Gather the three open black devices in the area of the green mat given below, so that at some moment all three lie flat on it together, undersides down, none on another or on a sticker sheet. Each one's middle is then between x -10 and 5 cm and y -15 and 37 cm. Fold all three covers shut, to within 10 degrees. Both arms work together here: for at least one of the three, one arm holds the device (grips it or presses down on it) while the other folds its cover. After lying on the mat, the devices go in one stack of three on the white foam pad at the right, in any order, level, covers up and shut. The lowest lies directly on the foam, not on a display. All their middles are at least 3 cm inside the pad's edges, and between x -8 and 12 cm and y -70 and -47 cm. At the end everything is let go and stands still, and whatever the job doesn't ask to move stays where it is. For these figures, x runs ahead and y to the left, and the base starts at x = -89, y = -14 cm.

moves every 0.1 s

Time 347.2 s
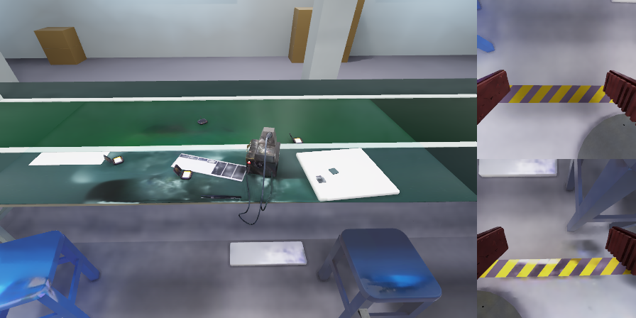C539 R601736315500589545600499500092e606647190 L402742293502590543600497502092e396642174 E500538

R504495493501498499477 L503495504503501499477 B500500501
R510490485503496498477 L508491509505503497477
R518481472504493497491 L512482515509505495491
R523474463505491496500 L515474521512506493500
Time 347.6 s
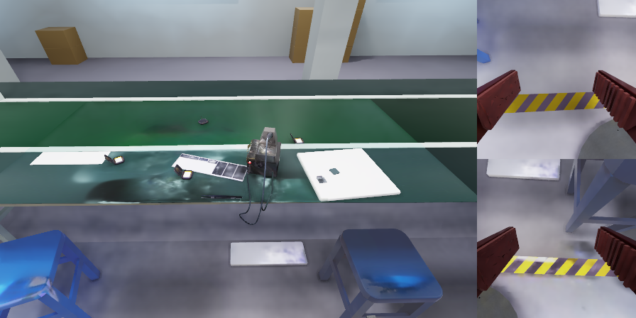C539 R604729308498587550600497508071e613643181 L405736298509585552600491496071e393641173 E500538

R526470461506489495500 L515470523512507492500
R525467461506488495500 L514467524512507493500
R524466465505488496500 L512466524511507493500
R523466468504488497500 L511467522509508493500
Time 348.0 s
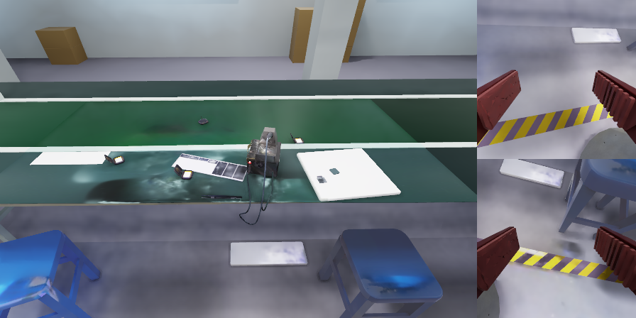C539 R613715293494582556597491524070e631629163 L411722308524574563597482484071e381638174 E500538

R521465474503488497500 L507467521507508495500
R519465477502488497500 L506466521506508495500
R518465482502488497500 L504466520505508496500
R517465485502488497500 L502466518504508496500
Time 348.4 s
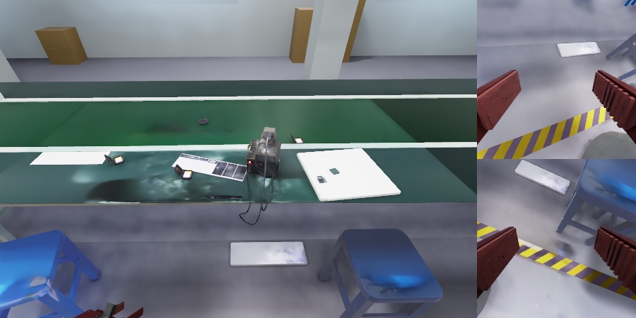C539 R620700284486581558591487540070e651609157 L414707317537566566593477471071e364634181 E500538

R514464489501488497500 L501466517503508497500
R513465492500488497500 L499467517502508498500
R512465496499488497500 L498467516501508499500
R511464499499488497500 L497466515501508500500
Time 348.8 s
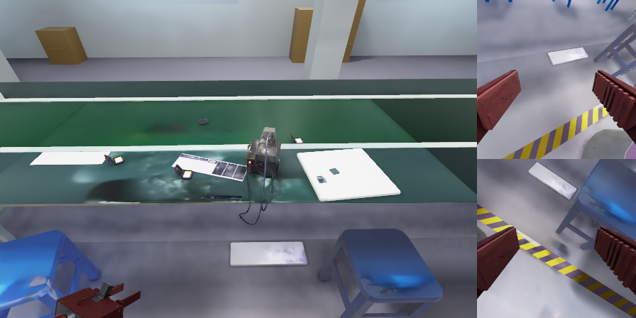C539 R624684282479581554582484556070e668588161 L414692325547562563588475460071e349628192 E500538

R509464503499488497500 L497467514500507501500
R508465505498488497500 L497467514499507502500
R506465509497488497500 L497467513498508502500
R505465511497489496500 L496466513497508503500
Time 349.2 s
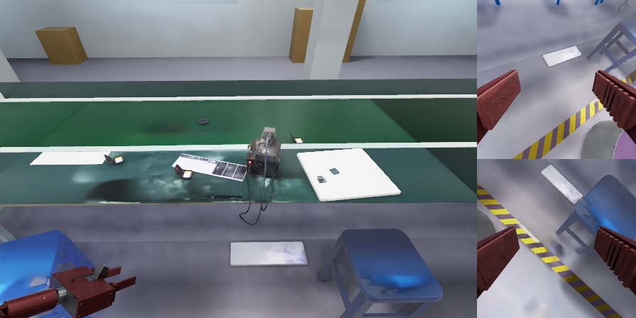C539 R626669284473584547570483569070e680569171 L413678330552565556583476451071e339621203 E500538

R504464514497489496500 L496466512497507504500
R504465516497488497500 L497466512497508504500
R503464521497488496500 L497466512497508505500
R502463523497489496500 L497466512496507506500
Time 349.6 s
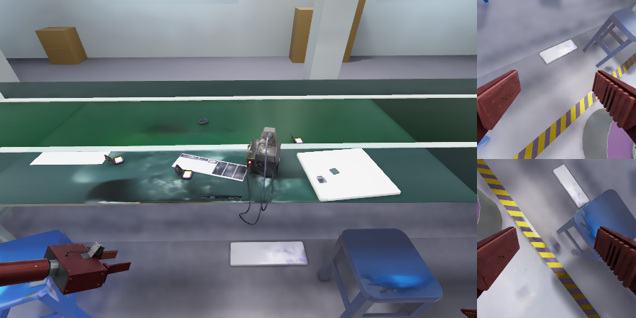C539 R627654290470588537556485581070e684560182 L412663335553571546579478442071e334616216 E500538

R501463526497488495500 L499466511496507507500
R501463528497488495500 L500465511496508507500
R500463530497488495500 L501465511496508508500
R500463532496489495500 L502465511496508508500
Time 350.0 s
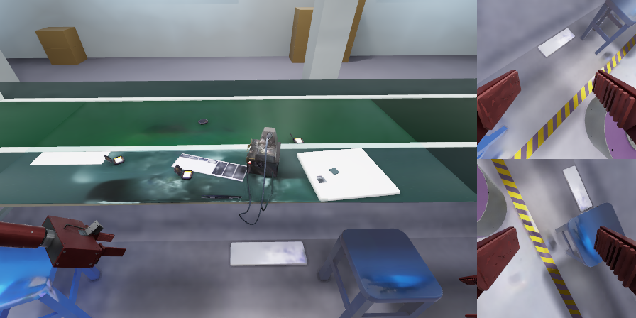C539 R627638301470591527540487591070e687547201 L412649338550579535573483434071e334611233 E500538

R499463534496489494500 L504466511496508509500
R498463535497488494500 L506466511496507509500
R497464537497488494500 L509465511496507510500
R497464538496489494500 L510465511496508510500
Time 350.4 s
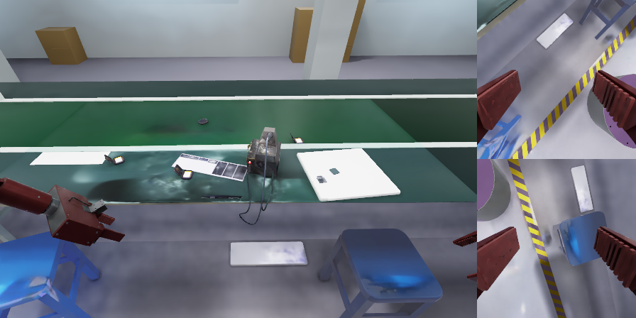C539 R626623316474595516523490597070e683532223 L415635342541588524567489427071e340605254 E500538

R497464539496488494500 L513465511496508510500
R496464541497488495500 L516465511496507510500
R496464542497489495500 L519464511496508511500
R496464543497489494500 L521464511497508511500
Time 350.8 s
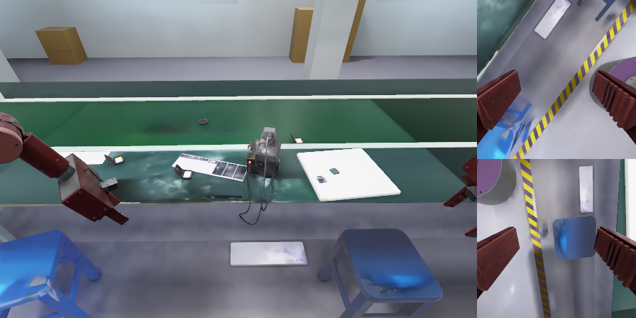C539 R626607332479598507505494600070e674521243 L422620346529595514559494420071e351595274 E500538

R496464543497489494500 L525465511497508511500
R496464545498489494500 L527465511497507511500
R496467542498489495500 L529467511497507511500
R496470539498490495500 L529471510497507510500
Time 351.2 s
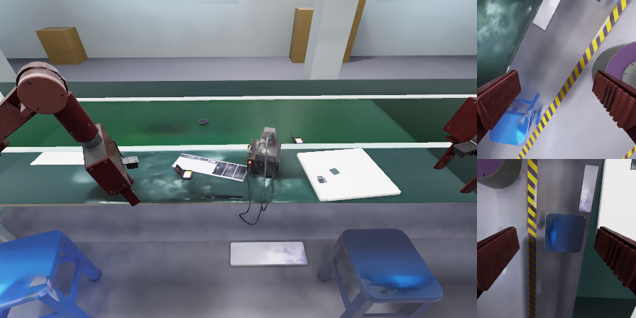C539 R625592349487599500489499599070e660515261 L433607350515599507551499414071e366582291 E500538

R497479529499493496500 L522479508498505507500
R497486519499496498500 L515486506499503504500
R499494510 L507494503
R500499505 L502499501
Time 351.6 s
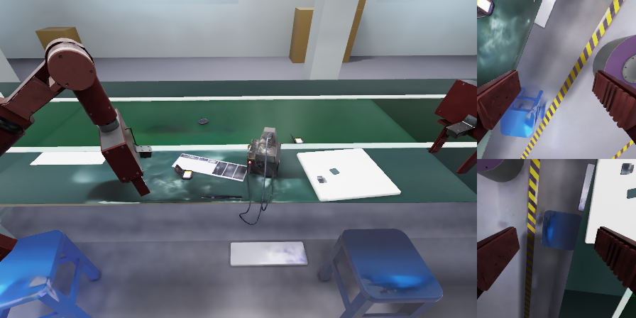C539 R624587355489599497483501599070e652514269 L439601351510599505547500412071e375575297 E500538

R501500503
R501500502
R501501502
R501501502
hold
B505502500
B509505500
B513507500
B516509500
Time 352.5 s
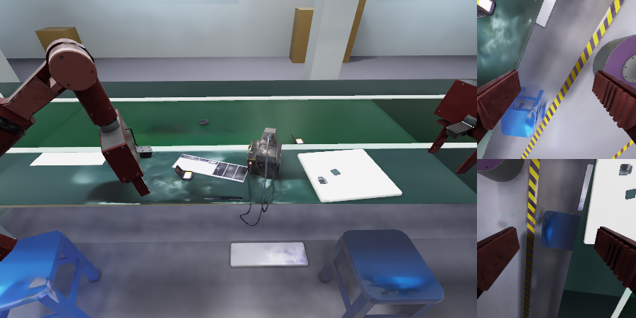C539 R625588356489599497484501599070e652514270 L440602353510599505547500412071e376575298 E500538

B518510500
B518510501
B518510501
B518510500
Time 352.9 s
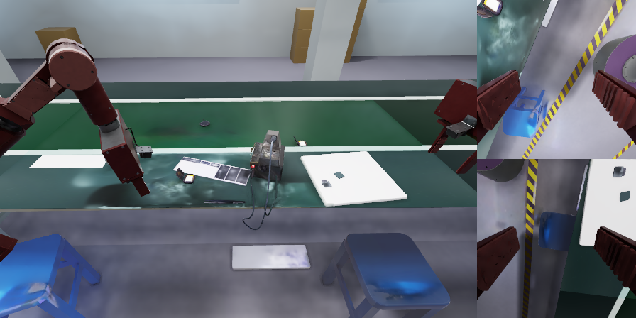C539 R624587357489599498485501599070e651514271 L439601355510599505546500411071e374575301 E500538

B518510500
B517510500
B517510500
B517510500
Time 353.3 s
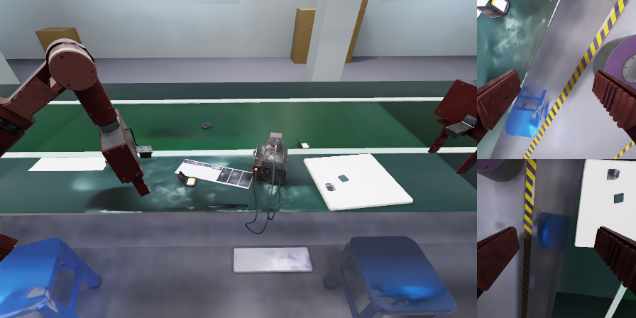C539 R621589354489599497484501599070e648516267 L435603351510599505547500412071e371577297 E500538

B518510500
B518509500
B518510500
B518510500
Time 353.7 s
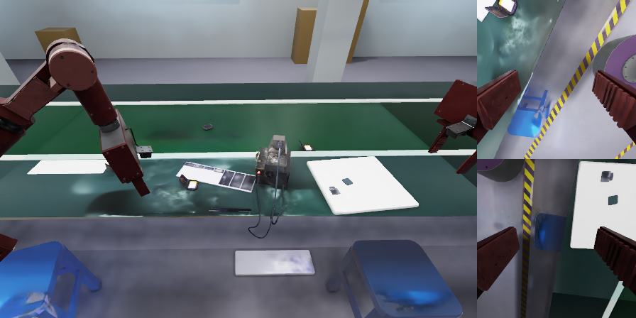C539 R624587355489599497483501599070e652514269 L439602351510599505547500412071e375575297 E500538

B518510501
B518510501
B518510500
B517510500
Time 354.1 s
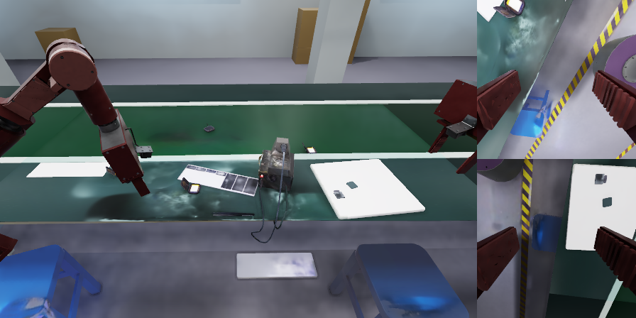C539 R622587357489599497483501598070e651514271 L437602351510599505548500412071e373575296 E500538

B517510501
B517510501
B517510500
B518510500
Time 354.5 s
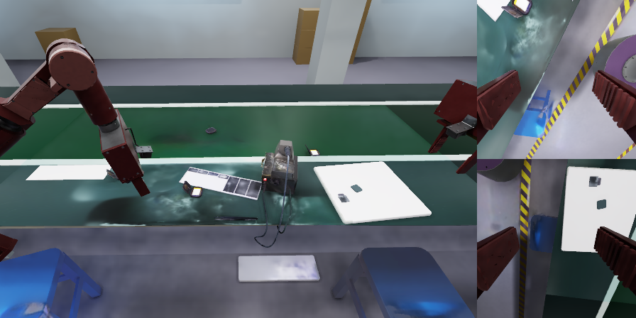C538 R625589355489599498485501599070e652515268 L440603353510599505546500411071e376577300 E500538

B518509500
B518509500
B518510500
B518510501
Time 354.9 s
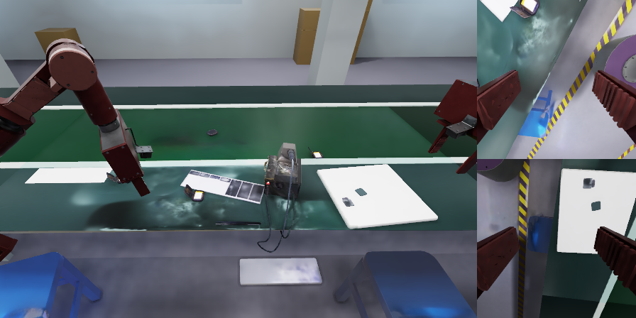C539 R625587356489599497484501599070e652514270 L439602353510599505547500412071e375575299 E500538

B518510501
B518510500
B517510500
B517510501
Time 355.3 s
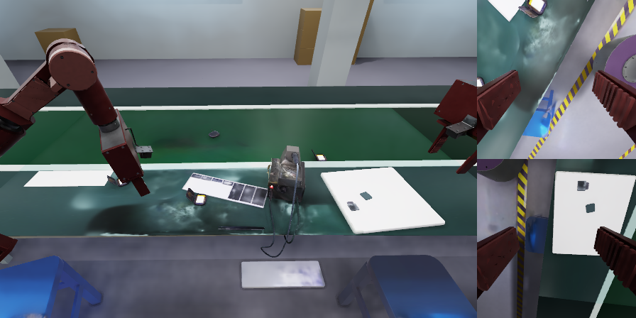C539 R626586354489599498485501599070e652513268 L441601353510599505546500411071e376574300 E500538

B517510500
B518510500
B518510501
B518510500
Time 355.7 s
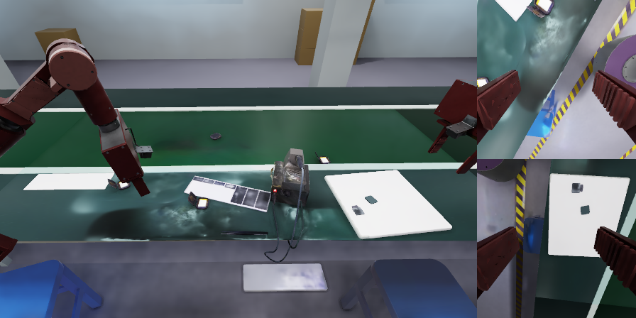C539 R626589357489599498484501599070e653515271 L440603354510599505547500412071e376576300 E500538

B518510500
B518510501
B517510500
B517510500
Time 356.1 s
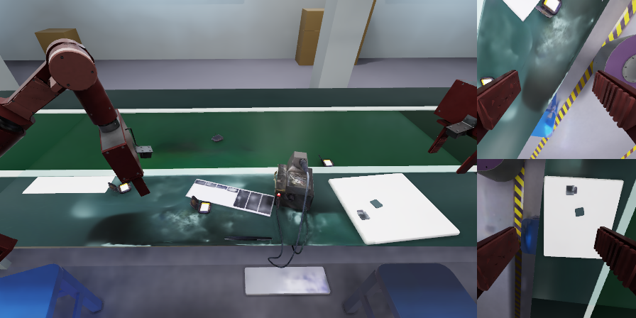C539 R624590357489599497483501599070e652516271 L438604353510599505547500412071e375578299 E500538

B517510501
B518510501
B518510500
B518510500
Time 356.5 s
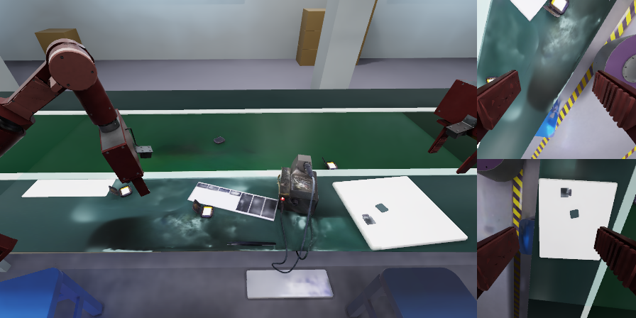C539 R623589357489599497483501599070e651516271 L438604353510599505548500412071e374577298 E500538

B518510500
B518509501
B518509501
B518510500
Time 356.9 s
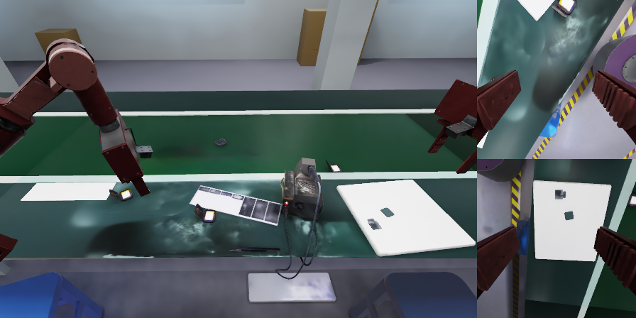C539 R625588351489599498485501599070e651515265 L439603350510599505546500411071e375576296 E500538

B517510500
B517510500
B517510500
B517510500
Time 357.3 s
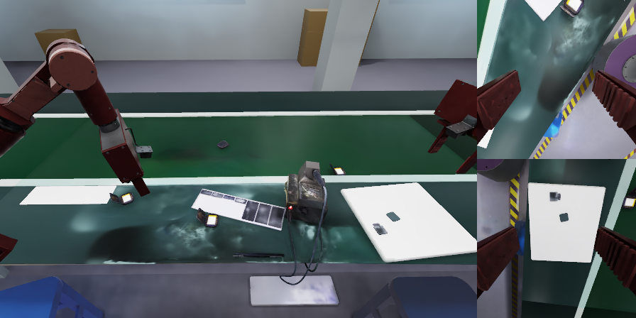C539 R624587354489599498485501599070e651514268 L439601353510599505546500411071e374575299 E500538

B518510501
B518510501
B518510500
B518510500
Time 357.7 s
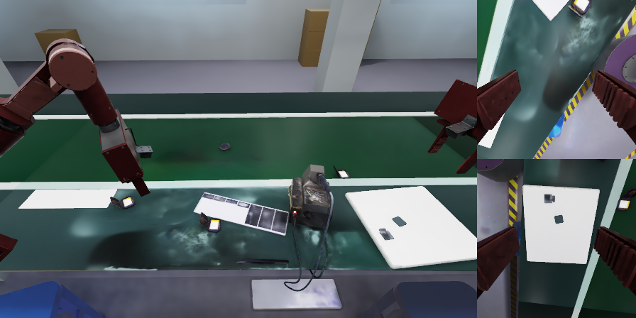C539 R621587355489599497483501598070e650514270 L436601350510599505548500412071e373575295 E500538

B518510501
B518510501
B518510500
B517510500
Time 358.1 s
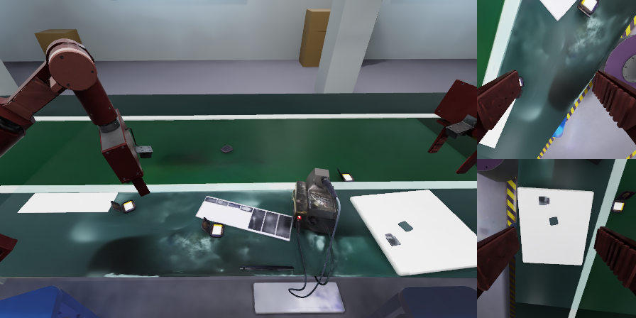C539 R628590356489599497483501599070e656516271 L443604352510599505548500412071e379578298 E500538

B517510500
B517510500
B517509501
B518509501
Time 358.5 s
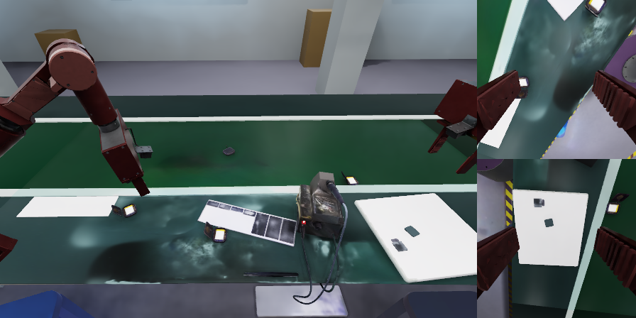C539 R623589356489599497484501599070e650515270 L437603353510599505547500412071e373576298 E500538

B518510500
B518510500
B518510501
B518510501
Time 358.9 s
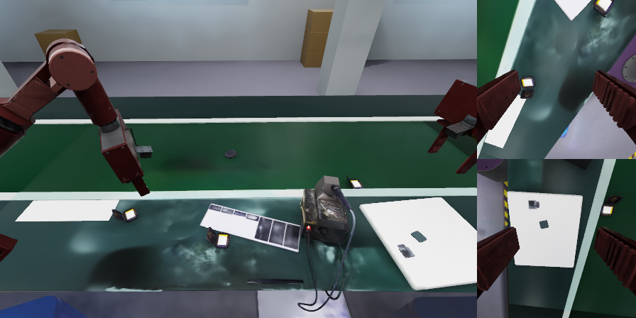C539 R625587356489599498485501599070e652514270 L440602354510599505546500411071e375575301 E500538

B518510500
B517510500
B517510500
B517510501
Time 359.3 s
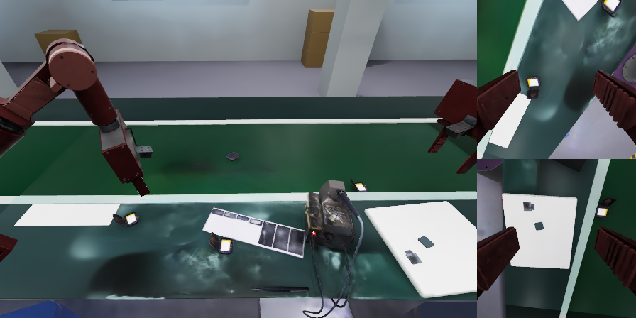C539 R626588355489599497482501598070e655515269 L441602349510599505548500412071e377576294 E500538

B518510500
B518510500
B518510500
B518510500
